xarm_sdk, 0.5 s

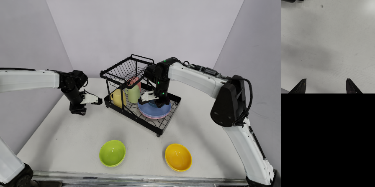R 365 -95 112, 10 -3 -99, -98 -15 -9, 5. L 354 317 85, 24 4 -97, -94 -22 -24, 59. Camera -90 4 591, 76 0 -66, 2 -100 1
right.set_servo_cartesian([365.4, -95.0, 111.8, -174.6, -2.6, -81.5])
right.set_gripper_position(44)
left.set_servo_cartesian([353.7, 317.3, 84.7, -165.9, -0.9, -77.2])
left.set_gripper_position(528)

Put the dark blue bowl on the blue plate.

right.set_servo_cartesian([365.8, -88.4, 127.3, -172.4, -0.5, -80.5])
right.set_gripper_position(0)
left.set_servo_cartesian([349.9, 315.9, 92.0, -166.0, -2.5, -77.6])
left.set_gripper_position(533)
